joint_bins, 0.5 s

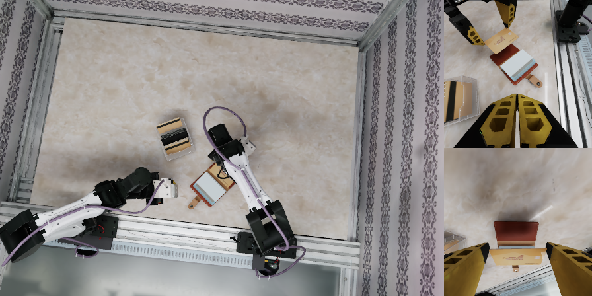R joints 31 97 67 -61 -1 68, 241 -151 73, -3 -1 -100, -60 -80 2, 84. L joints -51 68 28 -3 19 21, 146 20 96, 16 -74 -65, -99 -16 -5, 0. Camera 55 -150 1451, 18 2 -98, 11 -99 0

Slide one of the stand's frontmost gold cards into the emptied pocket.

128 128 128 128 128 128 219 101 172 143 156 106 119 0
